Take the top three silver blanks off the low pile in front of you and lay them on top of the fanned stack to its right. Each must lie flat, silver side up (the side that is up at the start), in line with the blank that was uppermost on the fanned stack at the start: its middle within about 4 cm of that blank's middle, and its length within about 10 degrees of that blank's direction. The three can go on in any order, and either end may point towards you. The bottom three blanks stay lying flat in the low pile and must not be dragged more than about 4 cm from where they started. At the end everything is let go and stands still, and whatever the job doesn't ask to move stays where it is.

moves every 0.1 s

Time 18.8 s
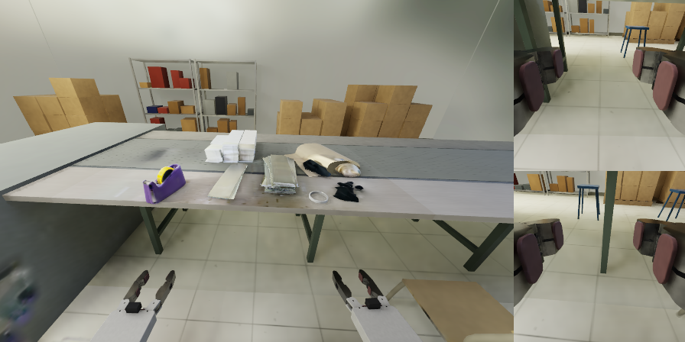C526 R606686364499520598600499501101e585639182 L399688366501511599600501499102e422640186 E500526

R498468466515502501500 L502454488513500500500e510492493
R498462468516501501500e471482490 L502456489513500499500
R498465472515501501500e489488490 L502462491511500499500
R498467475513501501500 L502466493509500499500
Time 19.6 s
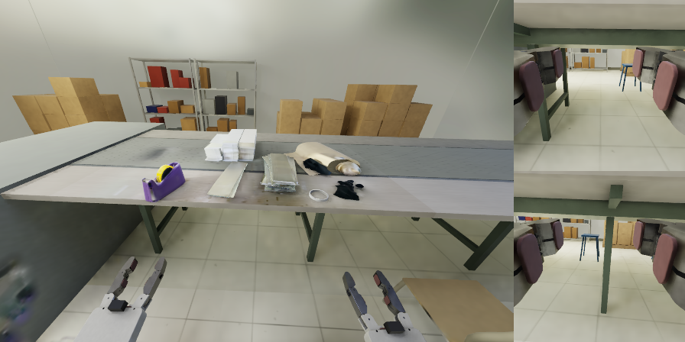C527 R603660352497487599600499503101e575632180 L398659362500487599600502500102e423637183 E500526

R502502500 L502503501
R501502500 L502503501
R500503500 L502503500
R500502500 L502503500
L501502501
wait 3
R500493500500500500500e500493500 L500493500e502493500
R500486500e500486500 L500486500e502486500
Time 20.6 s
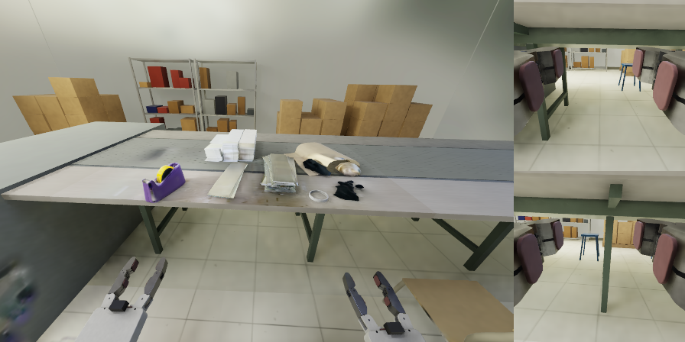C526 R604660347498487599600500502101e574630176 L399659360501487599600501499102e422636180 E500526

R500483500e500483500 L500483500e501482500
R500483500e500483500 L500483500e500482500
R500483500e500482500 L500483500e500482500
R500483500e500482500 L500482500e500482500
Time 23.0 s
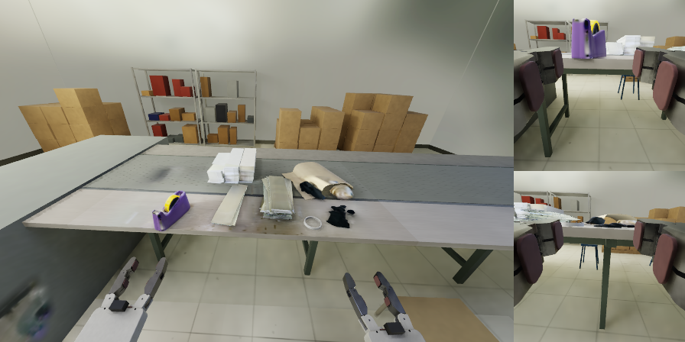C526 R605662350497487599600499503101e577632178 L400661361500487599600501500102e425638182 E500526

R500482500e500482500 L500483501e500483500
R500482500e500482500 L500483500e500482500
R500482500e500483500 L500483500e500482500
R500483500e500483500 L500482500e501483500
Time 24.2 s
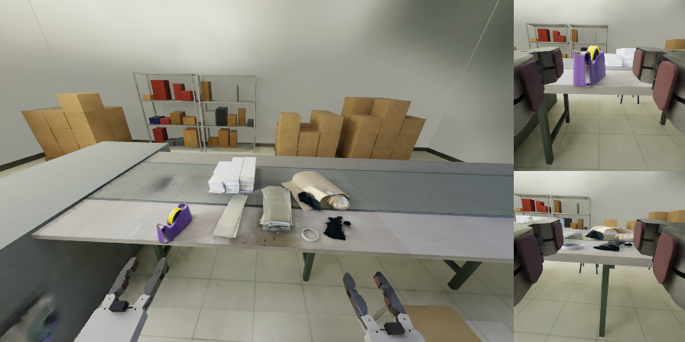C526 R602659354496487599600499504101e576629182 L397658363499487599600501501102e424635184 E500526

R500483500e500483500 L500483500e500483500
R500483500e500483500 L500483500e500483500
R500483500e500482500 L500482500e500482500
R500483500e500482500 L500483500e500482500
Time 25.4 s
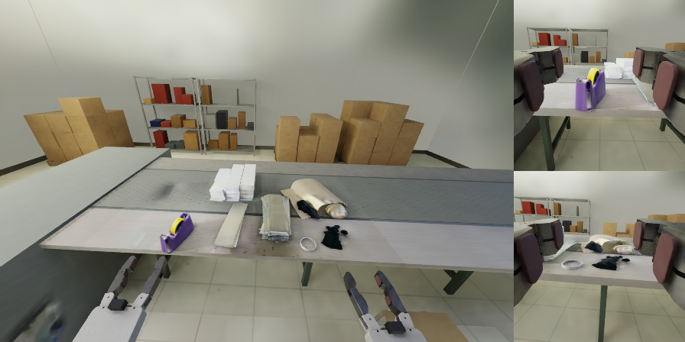C527 R603659351499487599600499501101e572630179 L397657364501487599600502499102e420635185 E500526

Re500497502 Le499497501
Re500497502 Le500497501
Re500497502 Le500497501
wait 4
B501500494
B503500489
B504500483
B506500481
B506500479
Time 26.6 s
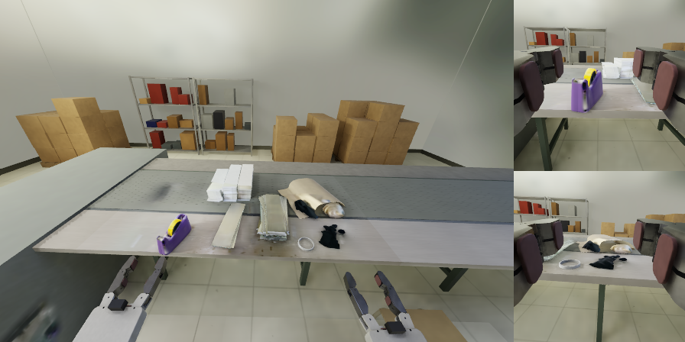C527 R604659350499487599600499501101e572630179 L398657365502487599600501498102e420635185 E500526

B507500478
B507500477
B507500477
B507500477
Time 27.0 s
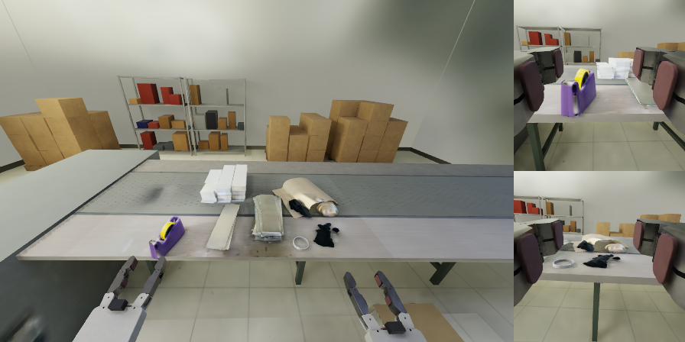C527 R605661349499487599600499501101e575632178 L399659362501487599600501499102e423637182 E500526

B506500477
B506500477
B507499477
B507499477
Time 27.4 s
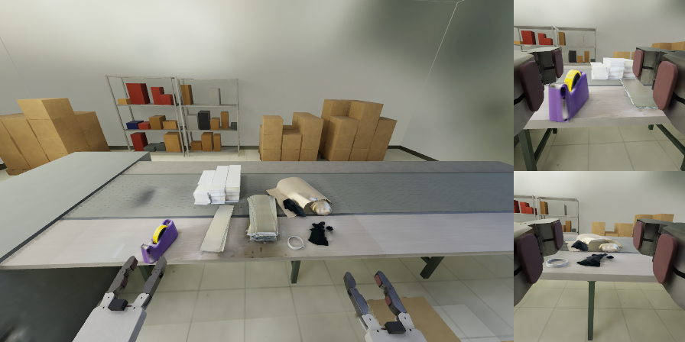C527 R605661349499487599600499501101e575632178 L399659362501487599600501499102e423637182 E500526

B507499477
B507499477
B507499477
B507499477
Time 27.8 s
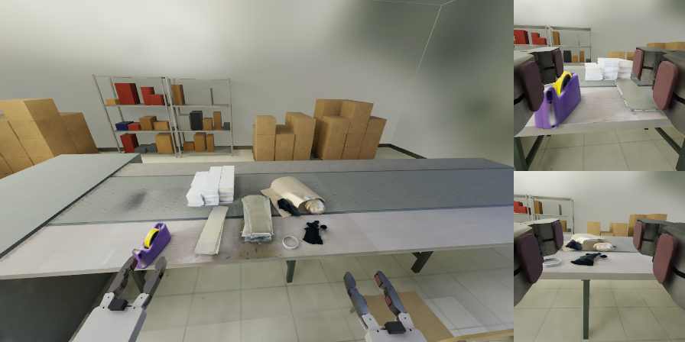C526 R602659352499487599600499501101e571630180 L397657366501487599600501499102e419635186 E500526

B507499477
B507499477
B507499477
B507499477
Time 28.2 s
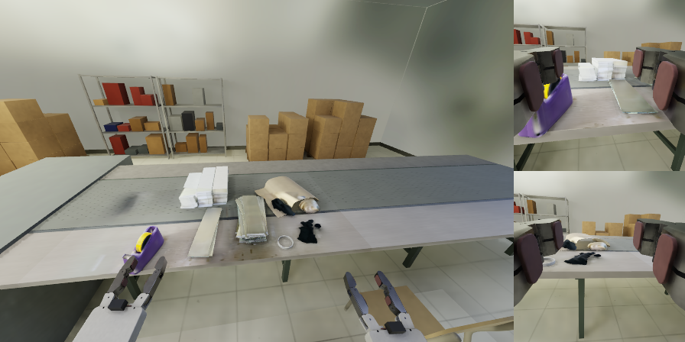C527 R602661350499487599600499501101e570632179 L396659364502487599600501499102e419637185 E500526

B507499476
B506499476
B506499477
B507499477
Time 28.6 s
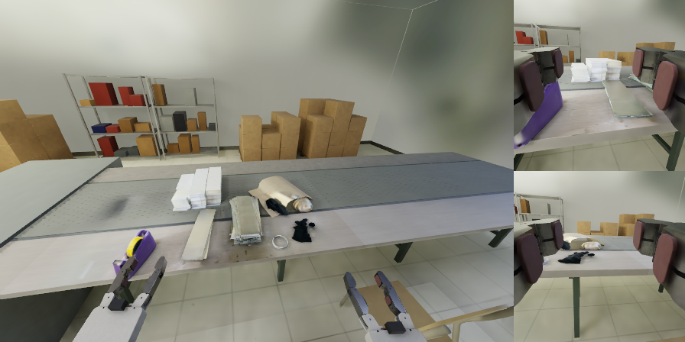C527 R602661350499487599600499501101e570632179 L396659364502487599600501499102e419637185 E500526

B507499477
B507499477
B507499477
B507499477
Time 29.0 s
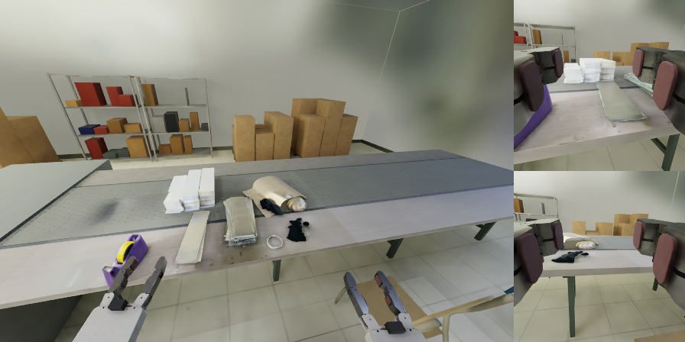C527 R605659352498487599600499502101e575630181 L399657364501487599600501500102e423635185 E500526

B507499477
B507499477
B507499476
B507499476
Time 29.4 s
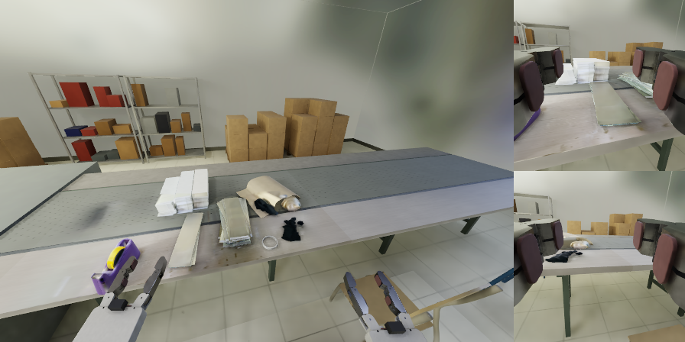C526 R600657352498487599600499502101e570628180 L394655364501487599600501500102e418633184 E500526

B507499476
B507499477
B507499477
B507500477
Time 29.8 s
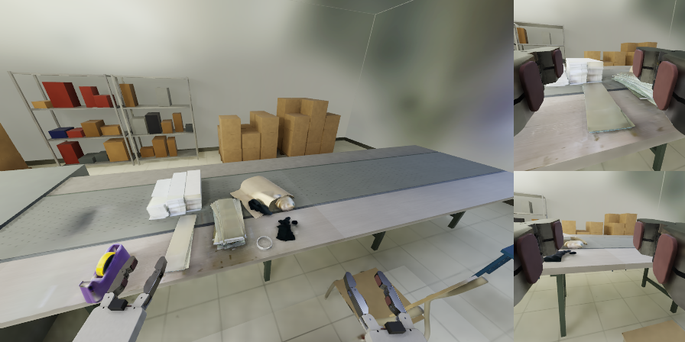C526 R605657352498487599600499502101e575628180 L400655364501487599600501500102e424633185 E500526

B507500477
B507499477
B507499477
B507499477
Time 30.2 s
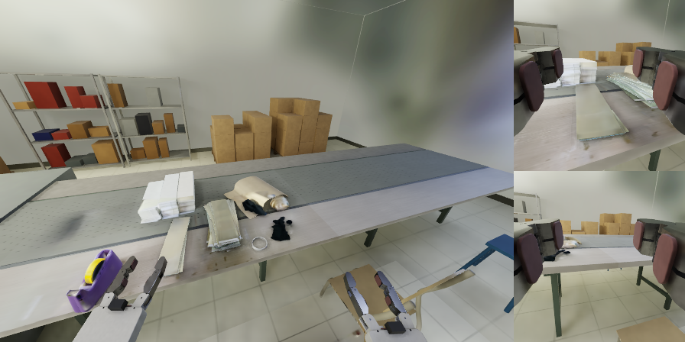C526 R602657352499487599600499501101e572628180 L397655365501487599600501499102e420633186 E500526

B507499477
B507499477
B507499477
B507499477
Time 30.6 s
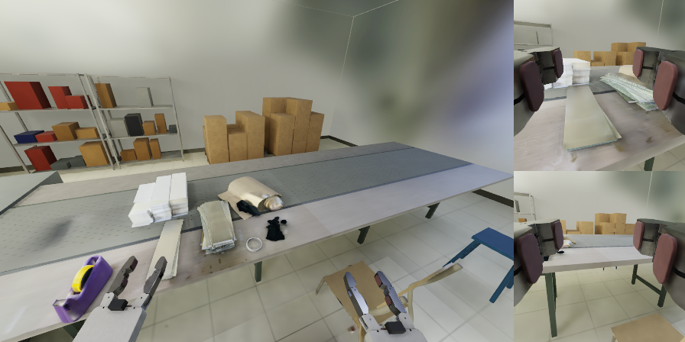C526 R600659354498487599600499502101e570630183 L395657367501487599600501499102e419636187 E500526

B507500477
B507500477
B507500477
B507499476
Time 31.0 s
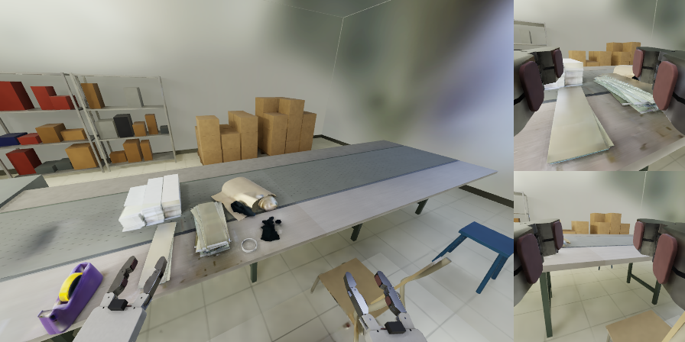C527 R603660354498487599600499502101e573631182 L397658365501487599600501500102e422636186 E500526

B507499476
B507499477
B507499477
B507499477
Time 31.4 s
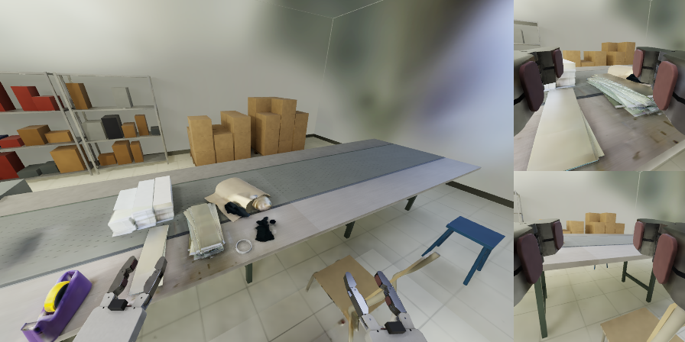C527 R599660346499487599600499501101e569631175 L394658360501487599600501499102e417636180 E500526

B507499477
B507500477
B507500477
B508500477
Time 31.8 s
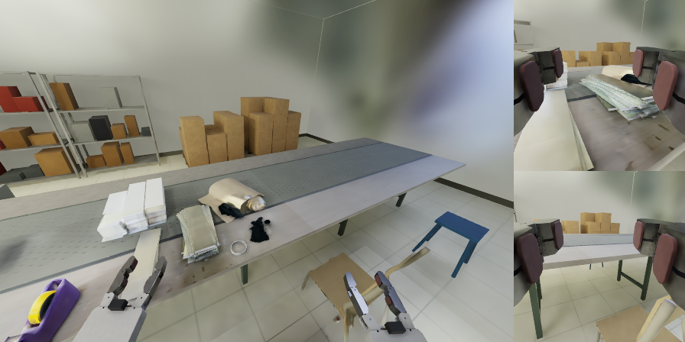C527 R599660346499487599600499501101e569631175 L394658360501487599600501499102e417636180 E500526

B508499476
B508499476
B507499476
B507500477
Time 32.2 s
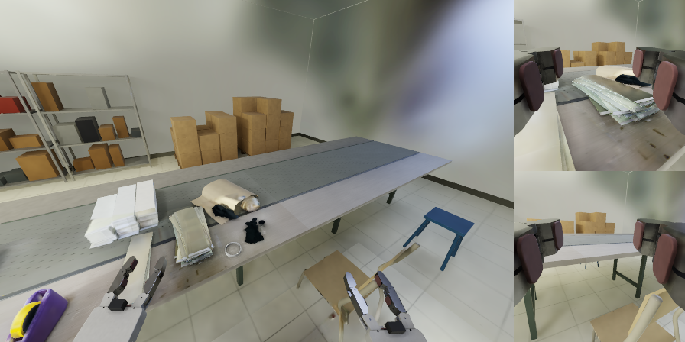C527 R604658352498487599600499502101e574629180 L398656364501487599600501499102e422635185 E500526

B507500477
B507500477
B507500477
B507499477
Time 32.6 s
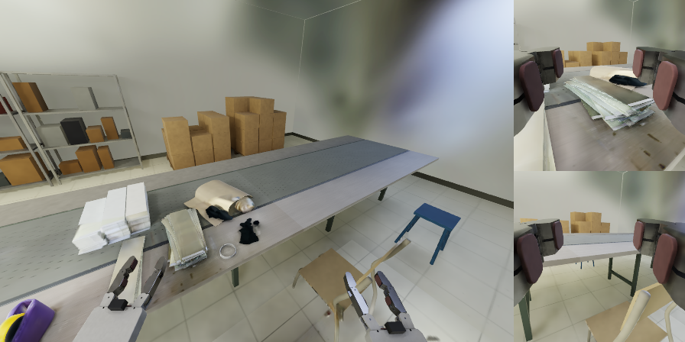C527 R604658352498487599600499502101e574629180 L398656364501487599600501499102e422635185 E500526

B507499477
B507499477
B507500477
B507500477
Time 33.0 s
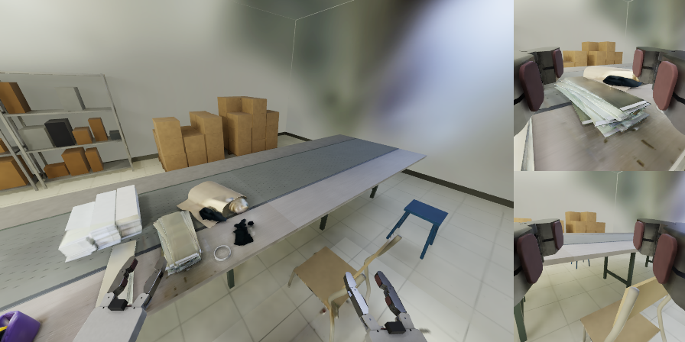C527 R602660350499487599600499500101e570631179 L397658365502487599600501498102e419636185 E500526

B506500482
B504500488
B503499492
hold
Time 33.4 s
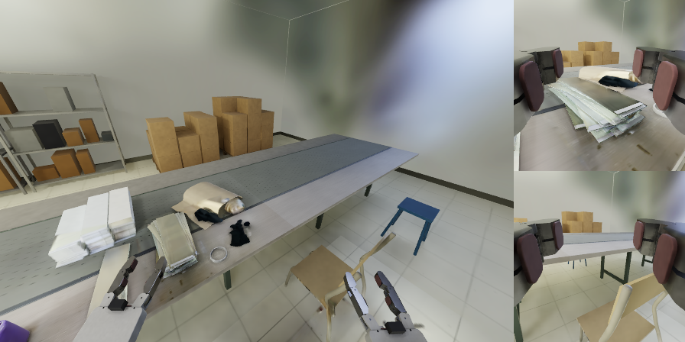C527 R602660350499487599600499501101e571631179 L396658364502487599600501499102e419636184 E500526

hold
hold
hold
hold
hold
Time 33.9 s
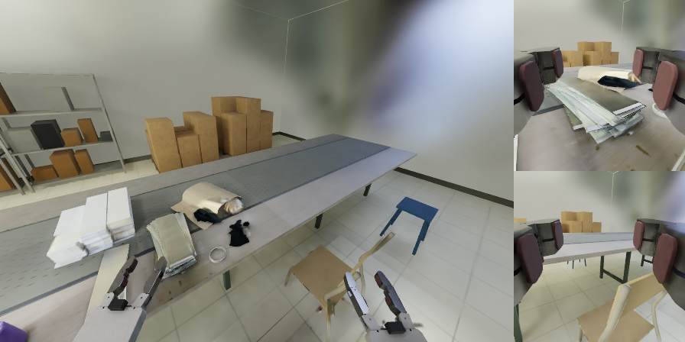C527 R602660350499487599600499501101e571631179 L396658364501487599600501499102e419636184 E505529

E710598
E710598
E664553
E594512
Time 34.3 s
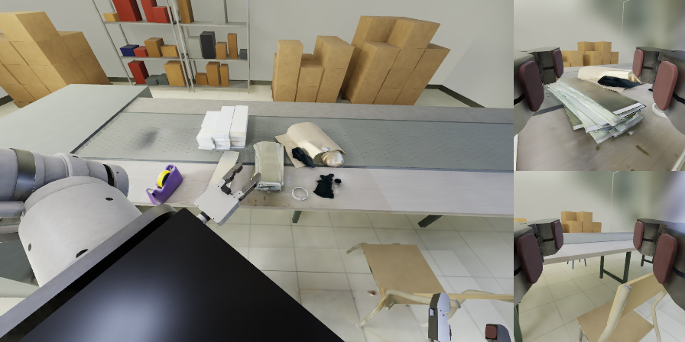C546 R650653263559487580580499441101e522624145 L494651398561487578579501439102e404629241 E537546

E525501
hold
hold
L497501506
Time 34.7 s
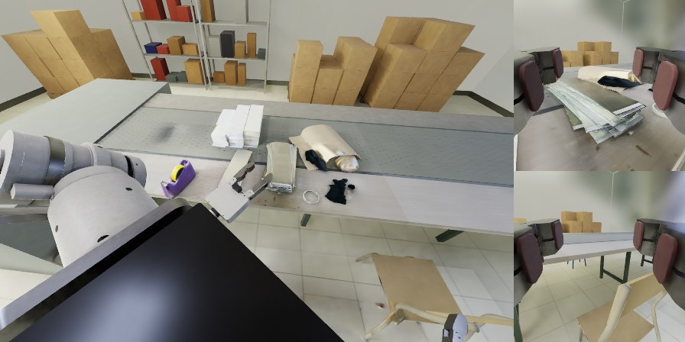C546 R652653250566487574575499434101e514624143 L508651398567487573573501432102e404630250 E542546

L494503512499500500500
L489505525498500501500
L485506536498500502500
L481507545498500503500
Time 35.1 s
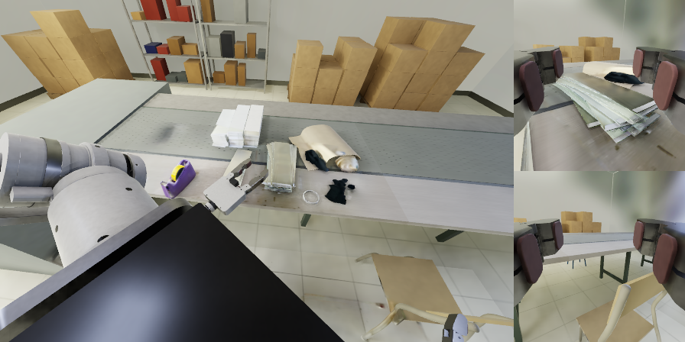C546 R652653250566487574575499434101e514624143 L503655410568491573573500432102e399634258 E542546

L478509551497500504500e471514543
L475509556496500505500e468512549
L475508557496501504500
L476508557496501505500
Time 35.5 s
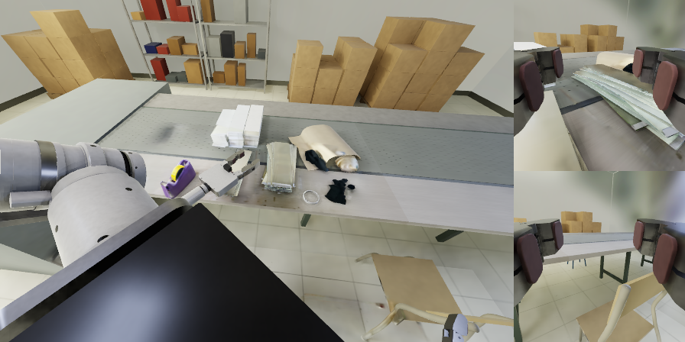C546 R651653250566487574575499434101e514624143 L492660434568501573573499432102e387638279 E542546

L477509555496500506500
L479507549496500506500
L482505544495501505500
L484504538494501507500
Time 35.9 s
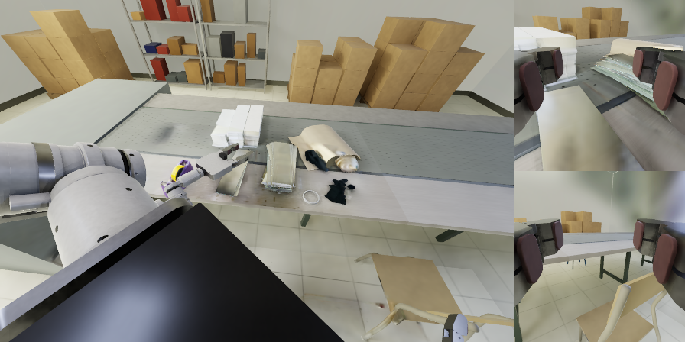C546 R651653250566487574575499434101e514624143 L483664454567513573573499432102e373634301 E542546

L486503534493500508500
L487503532491500509500
L487503533489501511500
L489502529489502513500
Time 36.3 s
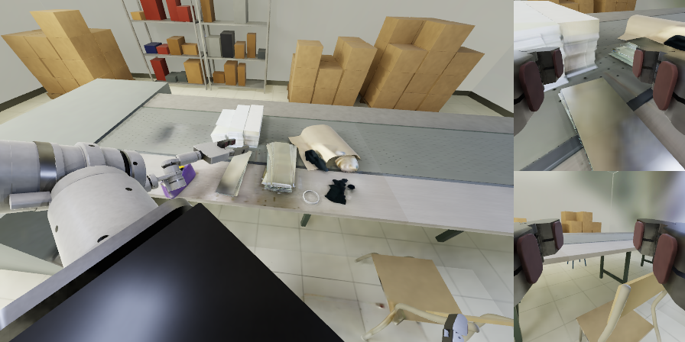C546 R651653250566487574575499434101e514624143 L477666469564533569574499433102e358617327 E542546

L491502525488502513500
L494501518488501513500
L497501511489501512500
L502498504489500512500e511410559
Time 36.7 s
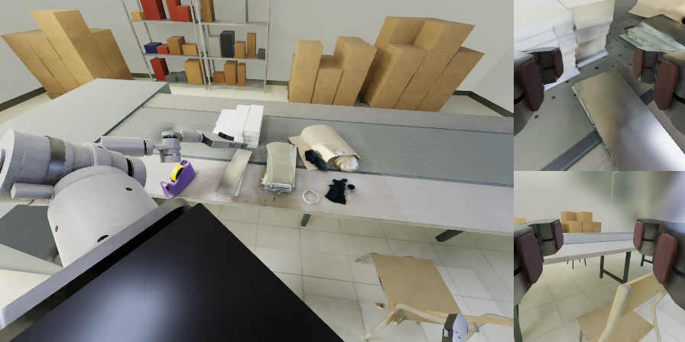C546 R651653250566487574575499434101e514624143 L474667477556556561575499434102e353585355 E542546

L504497500489499512500e521426549
L506502494488497511500
L507497496488493509500
L504497497489491508500
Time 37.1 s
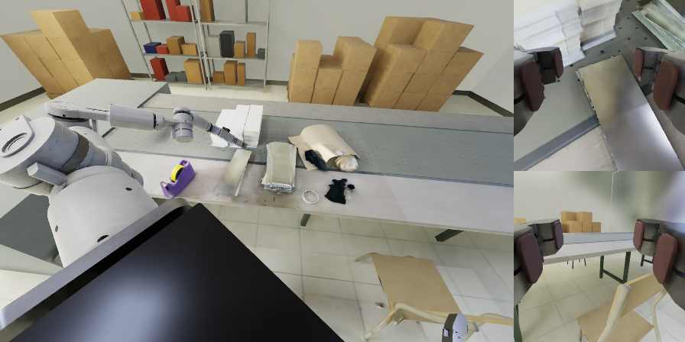C546 R651653250566487574575499434101e514624143 L473668475540575553580499441102e363565372 E542546

L507492500490491506500
L505494501491489505500
L504495501492486505500
L504497500493484504500
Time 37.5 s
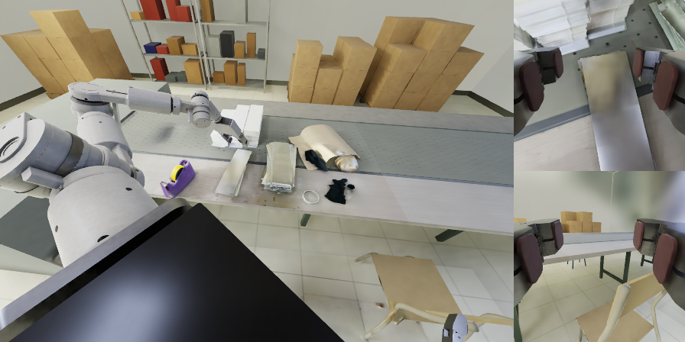C546 R651653250566487574575499434101e514624143 L474667475523585548591499458102e378556382 E542546

L505497501494483503500
L503499501495487503500
L503498501497491501500e522495509
L502498500499496500500e509502504
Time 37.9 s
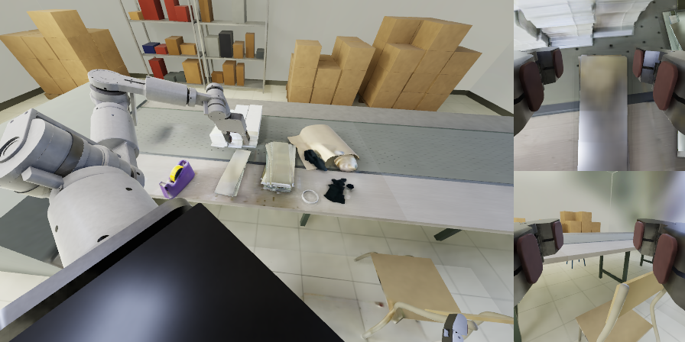C546 R651653250566487574575499434101e514624143 L475666476513588546597499475102e390551388 E542546

L503499499
hold
hold
L502503503498500501491
L505505506497500501491
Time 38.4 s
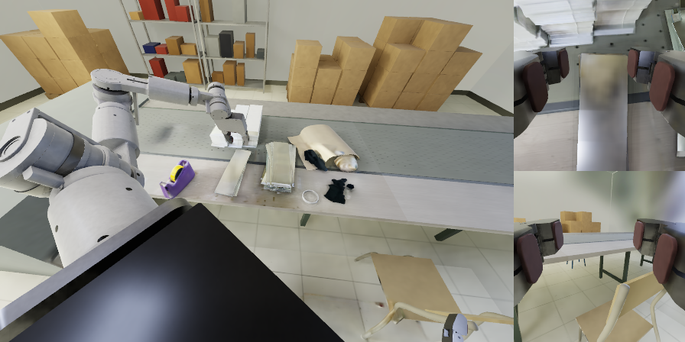C546 R651653250566487574575499434101e514624143 L475667476512589544597499476092e393550389 E542546

L509507511496500501484
L510511515494500502483
L513513518492500502478
L515515520492500502478
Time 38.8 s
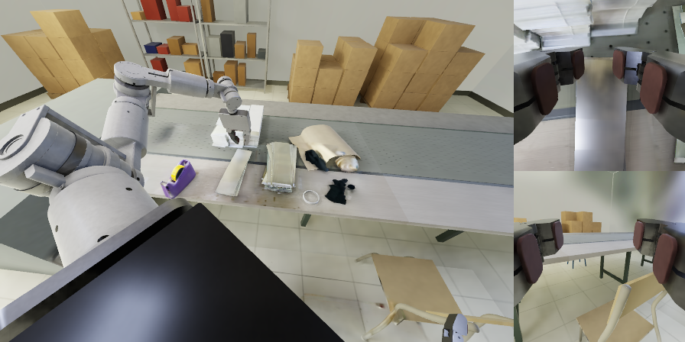C546 R651653250566487574575499434101e514624143 L480672483510593534597499475050e410548393 E542546

L514516519493500502483
L513518516493499501485
L510518512495499501495
L508516509497500501494
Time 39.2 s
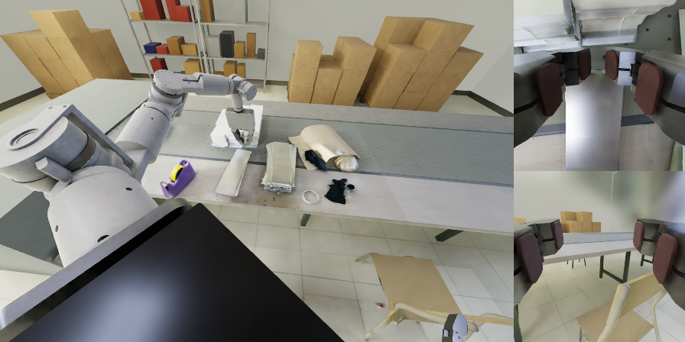C546 R652653250566487574575499434101e513624143 L485679489507596526597499476028e432554394 E542546

L504518502
L501517501
L500515499
L500513499
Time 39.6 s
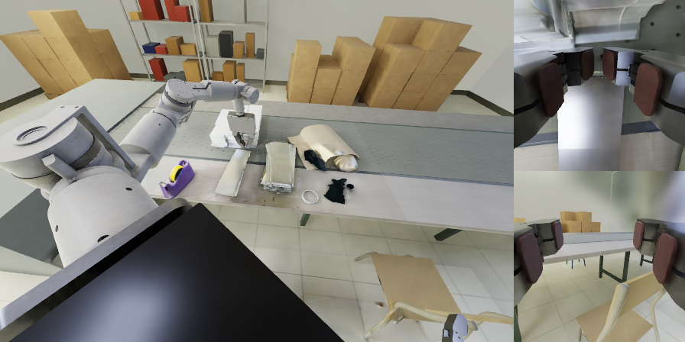C546 R651653250566487574575499434101e514624143 L485686489507597525597500476025e438560394 E542546

L500509499
L500506499
L500504499
L500503499
